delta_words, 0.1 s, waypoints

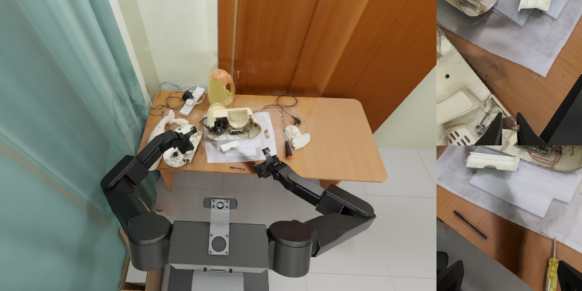R 211 1071 584, -39 67 63, 86 2 51, 79. L -142 1077 684, 46 85 25, 55 -5 -83, 12. Camera 1194, 0 84 54, 100 0 0

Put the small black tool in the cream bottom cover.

R right 5 up 4 near 14 tipnear 2 cw 3 tipright 2 open 1 L left 4 up 4 away 2 ccw 1 tipleft 3 close 5
